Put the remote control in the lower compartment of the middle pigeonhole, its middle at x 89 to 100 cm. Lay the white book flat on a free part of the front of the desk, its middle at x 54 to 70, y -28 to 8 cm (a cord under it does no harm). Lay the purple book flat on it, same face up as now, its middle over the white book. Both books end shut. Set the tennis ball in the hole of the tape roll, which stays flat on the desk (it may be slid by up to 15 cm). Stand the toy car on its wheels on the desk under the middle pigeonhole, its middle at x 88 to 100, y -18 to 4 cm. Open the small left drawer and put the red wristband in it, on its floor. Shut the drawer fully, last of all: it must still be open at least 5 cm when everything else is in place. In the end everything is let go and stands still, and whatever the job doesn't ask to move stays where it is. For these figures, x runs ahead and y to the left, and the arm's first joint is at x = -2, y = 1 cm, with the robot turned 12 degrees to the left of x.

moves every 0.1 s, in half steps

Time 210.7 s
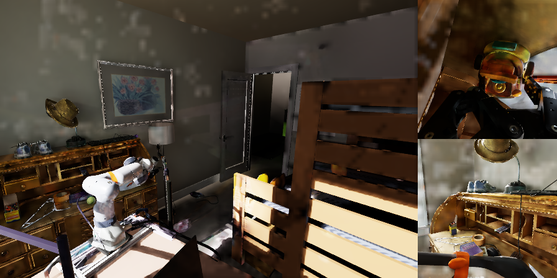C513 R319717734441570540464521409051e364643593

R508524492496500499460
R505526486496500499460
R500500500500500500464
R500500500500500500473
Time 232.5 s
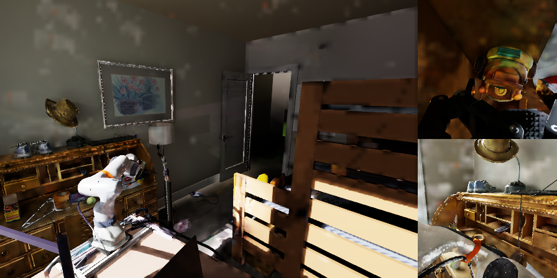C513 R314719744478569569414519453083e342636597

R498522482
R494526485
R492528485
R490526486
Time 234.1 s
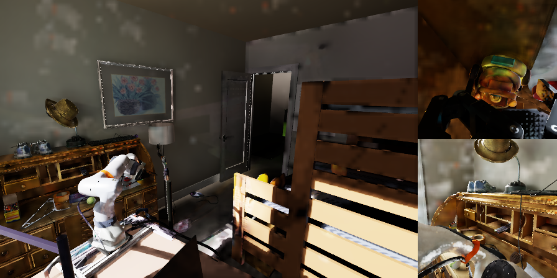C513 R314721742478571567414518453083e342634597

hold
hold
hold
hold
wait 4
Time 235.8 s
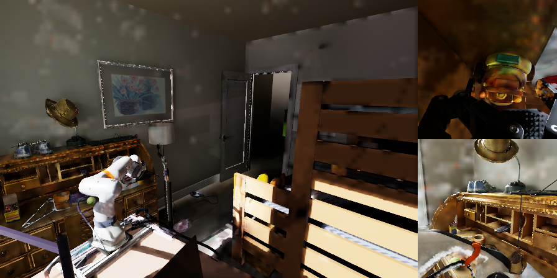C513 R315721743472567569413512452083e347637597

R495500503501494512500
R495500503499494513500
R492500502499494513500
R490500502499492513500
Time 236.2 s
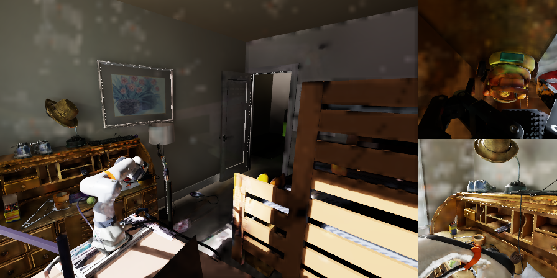C513 R317720744466563570412506452083e351640596

R488500503499492513500
R484502504498492511500
R483504504498494509500
R477504506499494504500
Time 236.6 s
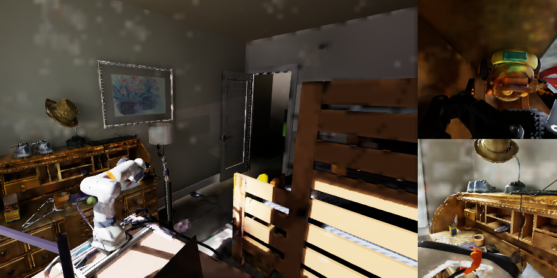C513 R317720745462561569413501451083e353643596

R473504509
R472504511
R472504513
R470502513
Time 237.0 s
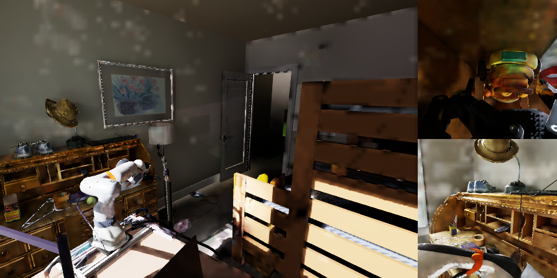C513 R316721746460560569413500450083e351646596

R473502515
R475502514
R474502512
R478500512
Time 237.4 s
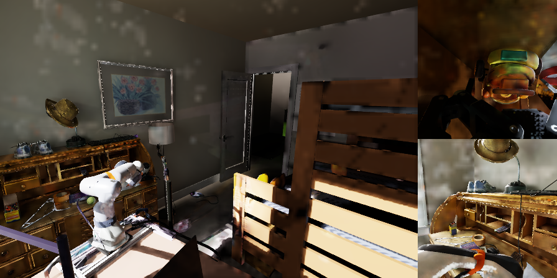C513 R314721748460560569413500450083e348649596

R480498509
R483498506
R484496504
R486496503
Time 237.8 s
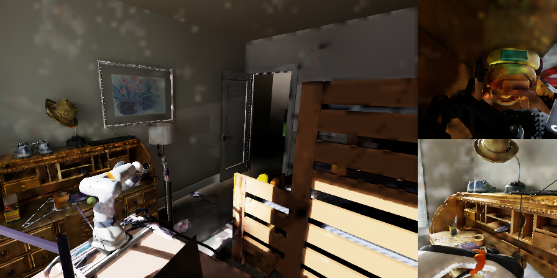C513 R314722748460560569413500450083e346651596

R486494503
R488496501
R490498500
R491502498
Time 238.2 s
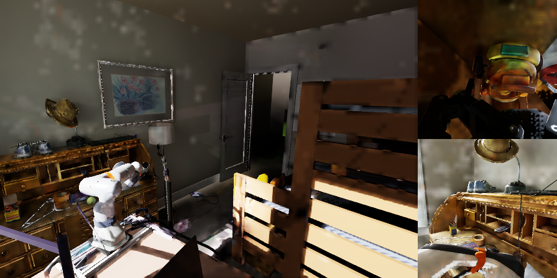C513 R313720749460560569414502449083e344651596

R493504498
R495504497
R497504497
hold
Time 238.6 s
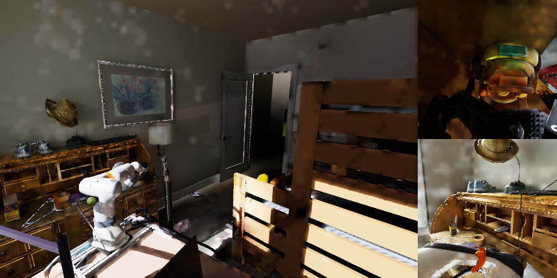C513 R312721749460561569414501449083e344652596

hold
hold
hold
R500500498498500500460
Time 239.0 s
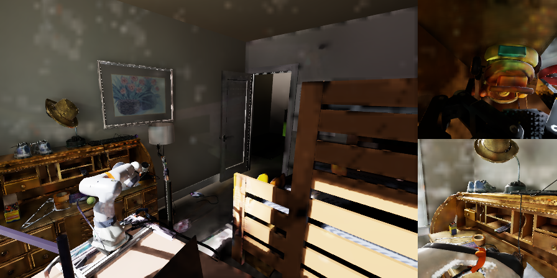C513 R312721749460561568414501449082e344652596

R500500498498500500460
R500500498500500500460
R500498498500500500460
R500498498500500500460
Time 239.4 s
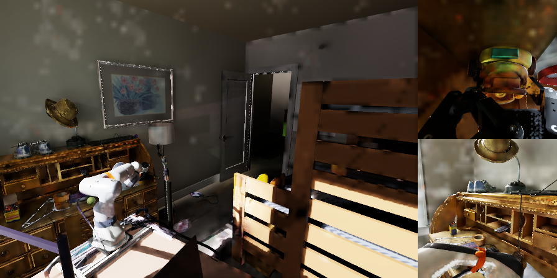C513 R312721749460561568414500449061e344652596

R500498498500500500460
R500498498500500500460
hold
hold
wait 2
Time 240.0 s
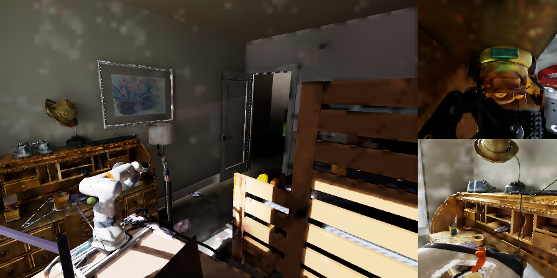C513 R312721749460561568414500449061e344651596

R501494498
R501488498
R501472496
R501458494
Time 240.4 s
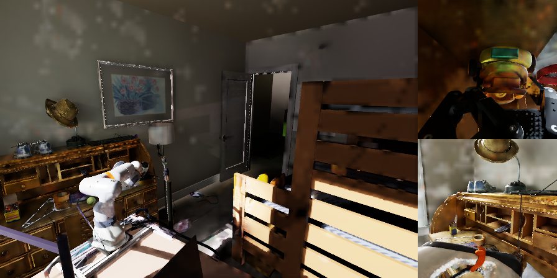C513 R312720748460561568414501449060e346649596

R500444492
R502438489
R502448489
R499460488
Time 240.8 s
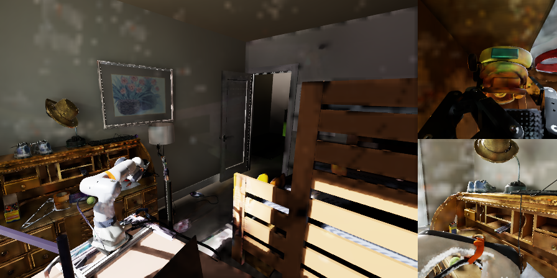C513 R312714748460561569414501450060e349642596

R498476490
R495486495
R493490498
R494490501
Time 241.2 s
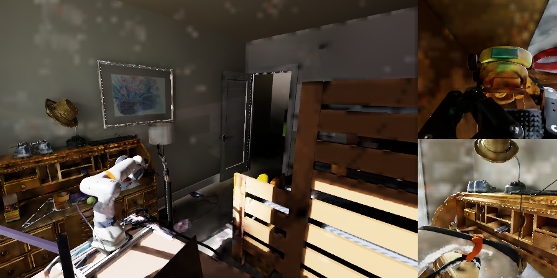C513 R313712746460562568414500449060e352638596

R495488503
R495486505
R495486505
R495490503
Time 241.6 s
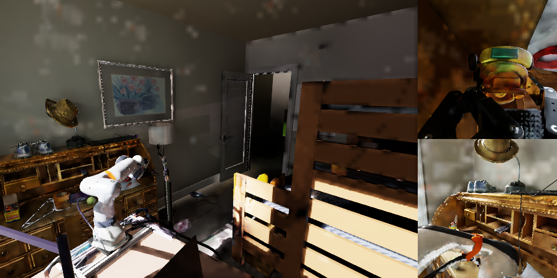C513 R313711746460562568414501449060e352638596

R495494503
R496498501
hold
hold
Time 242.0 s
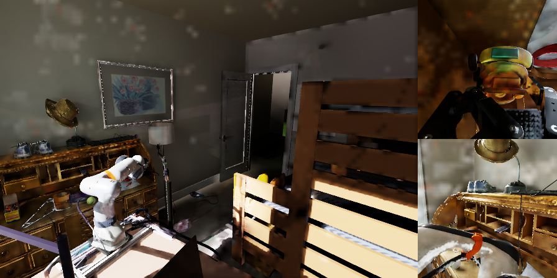C513 R312710746460562568414501449060e352637596

hold
hold
hold
hold
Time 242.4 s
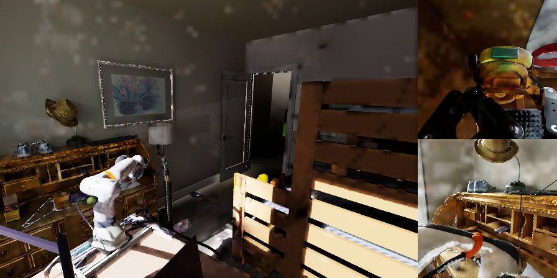C513 R312710746460561568414500449060e352637596

hold
R504494491
R509488479
R518472446
R528458413
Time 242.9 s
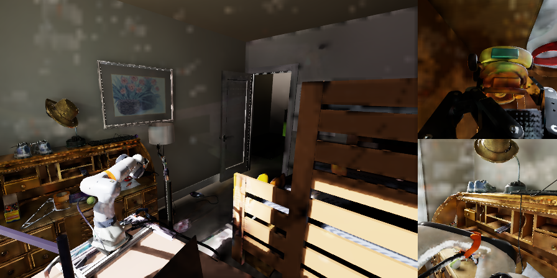C513 R313709745461561570413501451060e353635596

R527446376493494496490
R522440344490490492490
R504440316485488487490
R489444295479486482490
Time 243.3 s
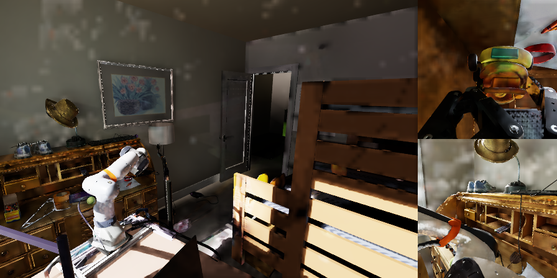C513 R317701729462563568414503450060e365615589

R474452284476486479490
R467454280476488477490
R455458291476488479490
R447462301478490479490
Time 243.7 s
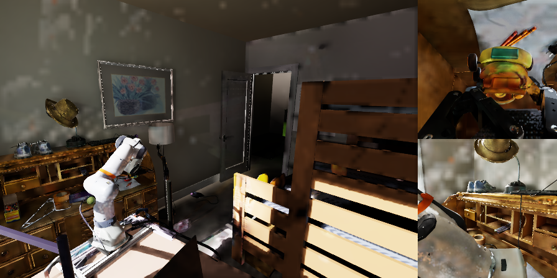C513 R311696703464572559417504444060e364592579

R426466323483490481490
R405470340488492484490
R374474362491492488490
R351478380494492491490
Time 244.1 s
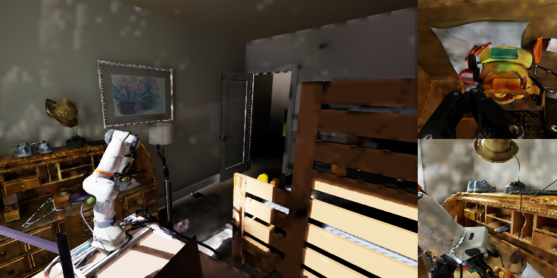C513 R297694681466579552420505440060e353578570

R340480393496492493490
R338480402499490494490
R339482405499490494490
R340482409499490494490
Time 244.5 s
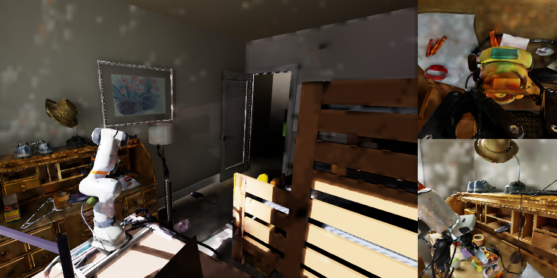C513 R274693667466580549422506437060e336573565

R336488419501492496490
R332492426502492500490
R326502444504492501490
R324512461505490505490
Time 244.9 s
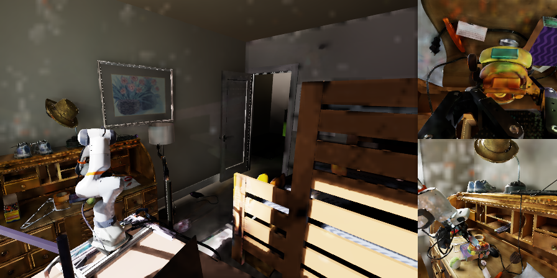C513 R250692656466580549424507435060e319572559

R318524489508490508490
R311540509511492510490
R307558527511492512490
R301568536514492513490
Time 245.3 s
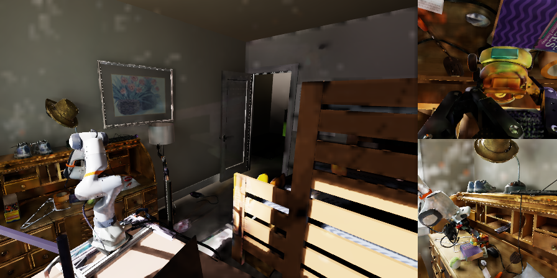C513 R227693654461576552426507433060e306578559

R314568537513492511490
R332566537511494512490
R368554532508494508490
R396542528508496508490
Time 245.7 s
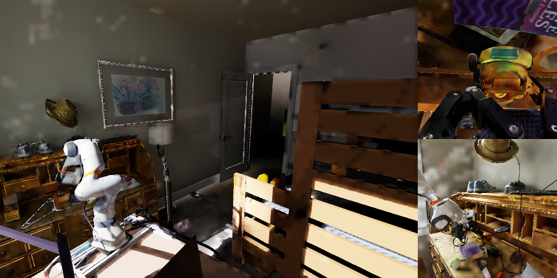C513 R207700657456571554427507432060e294590562

R429530521505496505490
R450522514
R463520507
R469518501
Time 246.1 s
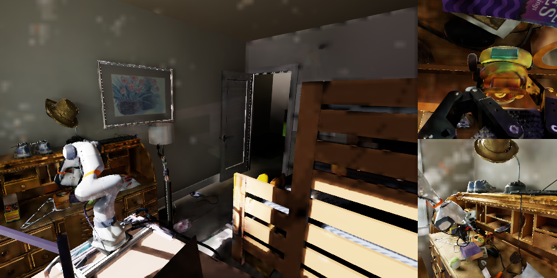C513 R203701660455570556427507432060e291594563

R470518497
R472520495
R474520494
R481516496
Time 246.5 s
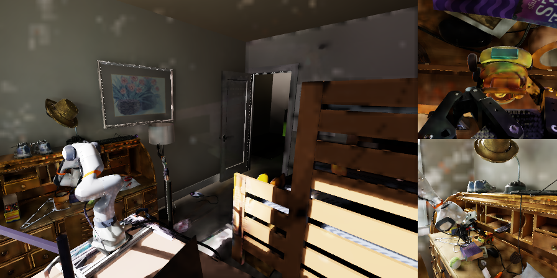C513 R201702659454570555427507432060e289596564

R489508498
R496500501
R500496502
R502496500
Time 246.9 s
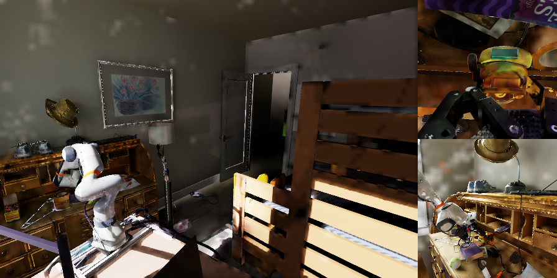C513 R199703659454569555427507432060e288598564

R504498499
R503498497
R503498497
R503498497
R503498497
R503498497
R503498497
R503498495
R501498496
R501498496
R501498496
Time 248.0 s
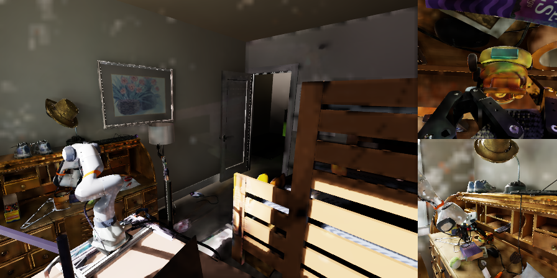C513 R199703659454569555427506431060e289598564

R503498495
R503500497
R503500497
R503502497
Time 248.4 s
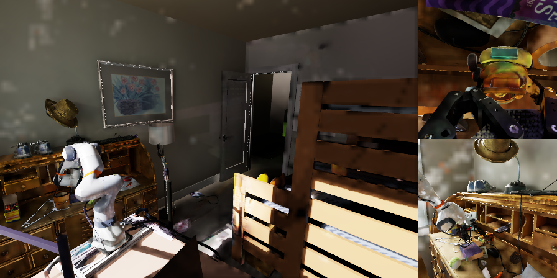C513 R200703659454570555428507431060e289597564

hold
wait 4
R493502506
R488504509
R471512524498500499490
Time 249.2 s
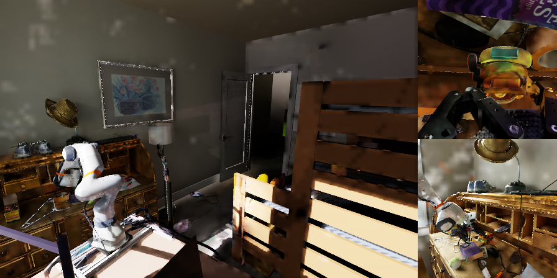C513 R200703659454570554428506431060e289598564

R454518538
R433524555499502496490
R418534567
R412542569502506500490
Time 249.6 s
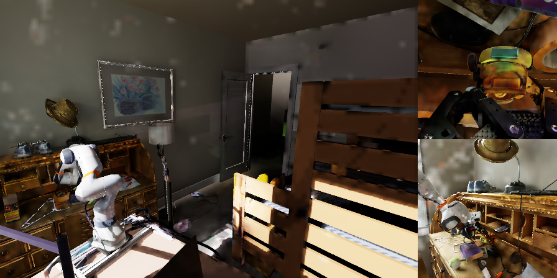C513 R195705664456574551430507429060e285602563

R407548568502506501490
R415550564503504503490
R420550561503504505490
R430548552504504507490
